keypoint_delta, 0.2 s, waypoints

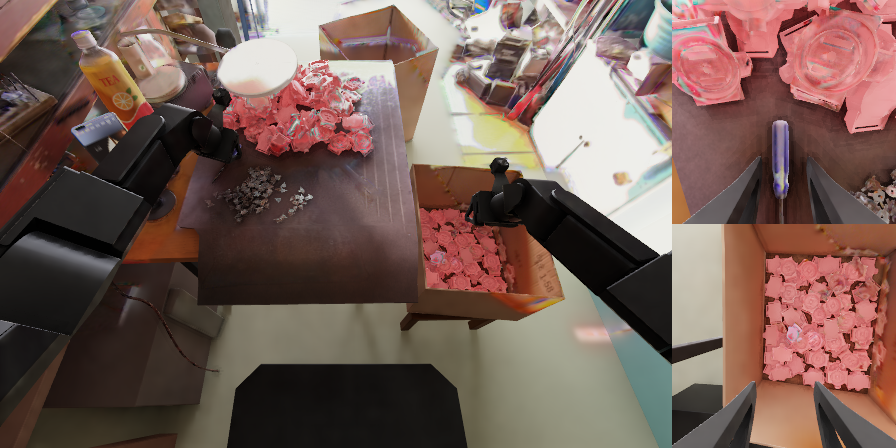R 327 592 363, -12 94 31, 99 13 1, 44. L -246 516 496, 16 88 45, 94 0 -34, 35. Base. Camera 921, 0 86 50, 100 0 0

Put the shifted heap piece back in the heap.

R500500500496499500505500500 L504469481507497501498498505 B500500499
